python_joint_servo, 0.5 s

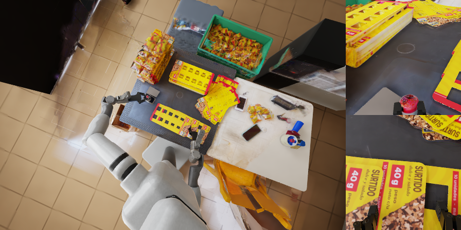R joints -12 7 -37 -100 9 37 -13, 360 36 18, 65 37 -67, 46 -88 -4, 72. L joints 30 54 -7 -50 -64 -38 -77, 280 494 88, 77 -60 -22, -62 -79 -1, 19. Camera 252 190 983, 7 6 -100, 68 -74 0
right.servo_j([-0.218, 0.122, -0.647, -1.741, 0.163, 0.646, -0.225])
right.gripper.move(0.072)
left.servo_j([0.522, 0.935, -0.125, -0.867, -1.112, -0.666, -1.339])
left.gripper.move(0.019)

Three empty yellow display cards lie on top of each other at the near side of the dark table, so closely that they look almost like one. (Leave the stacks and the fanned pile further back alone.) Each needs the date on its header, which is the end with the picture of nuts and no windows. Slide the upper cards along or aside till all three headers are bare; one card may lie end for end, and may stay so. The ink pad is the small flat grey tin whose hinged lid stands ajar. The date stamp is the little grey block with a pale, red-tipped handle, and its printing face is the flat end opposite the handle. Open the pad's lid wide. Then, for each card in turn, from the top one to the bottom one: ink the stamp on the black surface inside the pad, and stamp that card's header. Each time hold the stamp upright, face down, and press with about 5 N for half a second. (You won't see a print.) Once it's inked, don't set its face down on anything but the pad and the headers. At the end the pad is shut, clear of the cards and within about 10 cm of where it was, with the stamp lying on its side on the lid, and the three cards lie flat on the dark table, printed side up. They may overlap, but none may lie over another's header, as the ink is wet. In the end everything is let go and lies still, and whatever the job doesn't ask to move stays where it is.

right.servo_j([-0.192, 0.126, -0.698, -1.722, 0.203, 0.639, -0.275])
left.servo_j([0.495, 0.952, -0.062, -0.839, -1.132, -0.681, -1.340])
left.gripper.move(0.000)
